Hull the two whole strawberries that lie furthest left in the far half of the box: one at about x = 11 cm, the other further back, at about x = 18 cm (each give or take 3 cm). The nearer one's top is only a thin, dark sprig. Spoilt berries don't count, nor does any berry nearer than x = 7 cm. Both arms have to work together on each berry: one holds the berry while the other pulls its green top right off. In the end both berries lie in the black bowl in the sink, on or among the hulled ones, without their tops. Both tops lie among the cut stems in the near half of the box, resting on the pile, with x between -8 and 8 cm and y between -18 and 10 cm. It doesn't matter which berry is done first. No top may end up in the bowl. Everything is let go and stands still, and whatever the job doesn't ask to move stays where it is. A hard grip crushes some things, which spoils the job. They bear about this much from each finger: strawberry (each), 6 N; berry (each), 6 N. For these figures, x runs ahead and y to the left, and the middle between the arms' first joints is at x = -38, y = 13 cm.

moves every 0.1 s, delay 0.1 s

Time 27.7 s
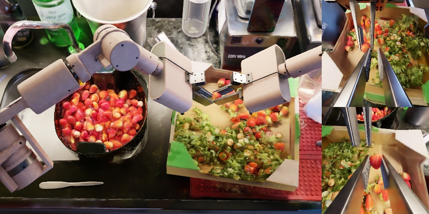C563 R536703365430571503506502600018e620669303 L531698358568573497498498400012e422646315

L515518455501500503500e509538479
L512523465500499503500
L508527477501499503500
L505524485
L502519491e509521483
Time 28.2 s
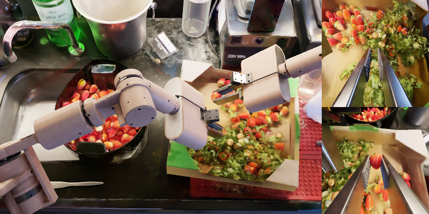C563 R536703365430571503506502600018e620669303 L537709341564577500500500400012e424660307

L501510495e509516486
L502503497
hold
hold
hold
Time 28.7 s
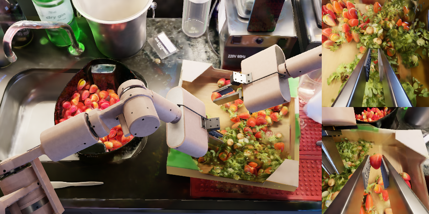C563 R536703365430571503506502600018e620669303 L538714339564577500500500400012e426665303

hold
L500500500500500500514
L500500500500500500513
L500500500500500500505
hold
L497494500e503504496
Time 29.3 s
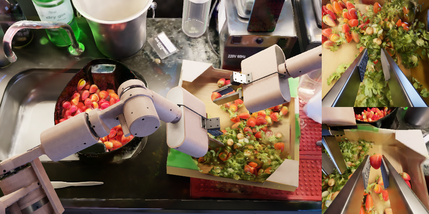C563 R536703365430571503506502600018e620669303 L538714339564577500500500400025e426665303

L493488500e501503497
L484475501
L474466502
L458467507500501500508
L446468512500501500508
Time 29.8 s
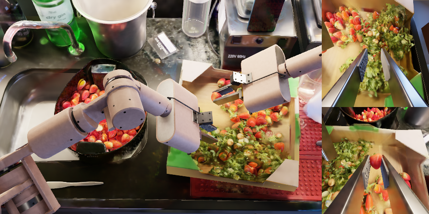C563 R536703365430571503506502600018e620669303 L532704338564577499500499400025e423665304

R495498499 L440473514
R488495499 L438476514500501499500
R473490498501500498500 L437480514
R461485498501501497500 L435484513e457498498
R449483498500501497500 L434489512e458500494
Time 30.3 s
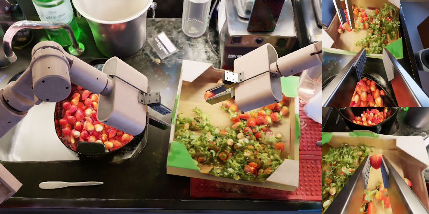C563 R528701364431573504507502600018e614668305 L499689343565576497497499400032e398661307

R441483497500501497500 L434492511500500500500
R434487497501501497500 L433493511
R433492498501501497500 L433494511500500499500
R434500500500501497500 L440495509
R435506501500501497500 L447495508e473495491
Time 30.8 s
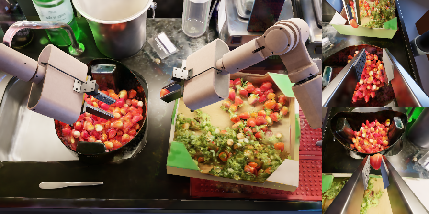C563 R498696363436577506511501599018e592663310 L466684348566575497495500400032e377659303

R441518503500501497500 L463497506499500500500e485497494
R447526505500501497500 L478498504
R459525503 L490499502
R471524503500500499500 L497500501
R482524502
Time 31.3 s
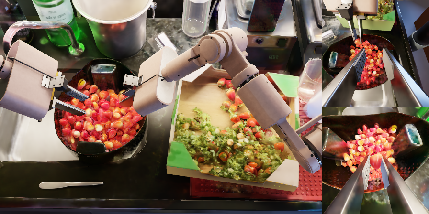C563 R472707365440580508513500599018e571656309 L452683349567574496495499400032e370658300

R488525500
R494521499e497498499
R496517499e500498501
R499508500
hold
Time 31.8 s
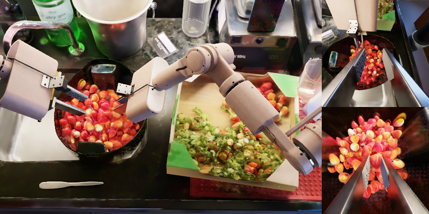C563 R468718366440580508514501599018e566654308 L452683349567574496495499400032e369658300

hold
hold
hold
R500500500500500499519
R500500500500500499519
R499500500500500500507
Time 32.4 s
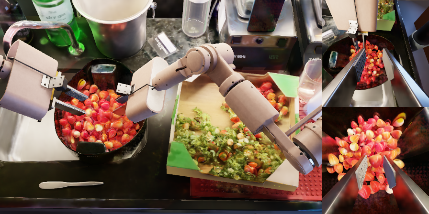C563 R468717366440580508514500599033e566654308 L452683349567574496495499400032e369658300

hold
R502495500
R503489500
R507476500
R510464500
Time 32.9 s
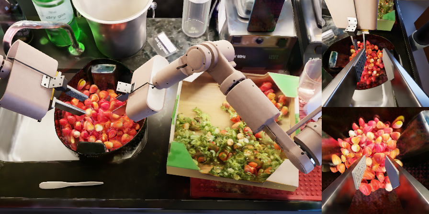C563 R468715366441580508514500599037e567654309 L452683349567574496495499400032e369658300

R523460497e530496512
R534458493e540499512
R539468493
R536475493
R526484496
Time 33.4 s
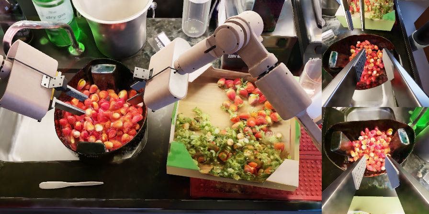C563 R482694363440580508514500599037e581653314 L452683349567574496495499400032e369658300

R517491498
R508496499
R502499500
hold
hold
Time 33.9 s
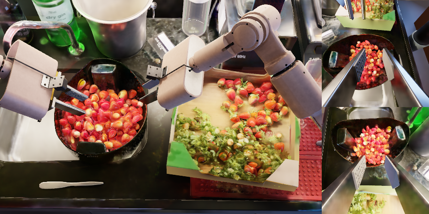C563 R488691362441580508513500599037e587654315 L452683349567574496495499400032e369658300

hold
hold
hold
hold
hold
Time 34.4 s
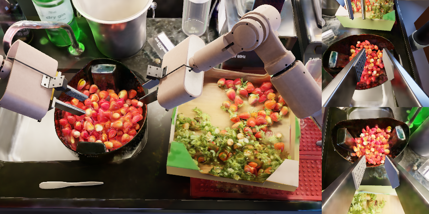C563 R488691362441580508514500599037e587654315 L452683349567574496495499400032e369658300

hold
hold
hold
hold
hold
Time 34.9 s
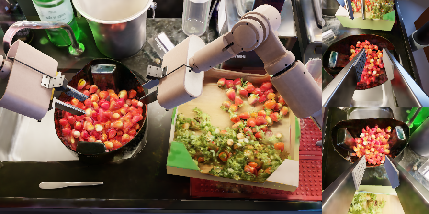C563 R488691362441580508514500599037e587654315 L452683349567574496495499400032e369658300

done
